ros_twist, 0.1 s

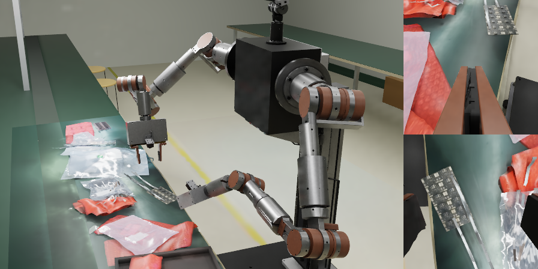R 500 -142 165, 1 27 -96, 100 -2 0, 72. L 434 98 100, 30 -77 -57, -93 -36 0, 0. Base. Camera 859 1467 858, -31 -89 -34, -94 33 0

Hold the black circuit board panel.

right_twist: {linear: {x: 0.000, y: 0.000, z: 0.000}, angular: {x: 0.00, y: 0.00, z: 0.00}}
right_gripper: {position: 0.072}
left_twist: {linear: {x: 0.000, y: 0.000, z: 0.000}, angular: {x: 0.00, y: 0.00, z: 0.00}}
left_gripper: {position: 0.000}
cmd_vel: {linear: {x: 0.044, y: 0.021}, angular: {z: 0.00}}
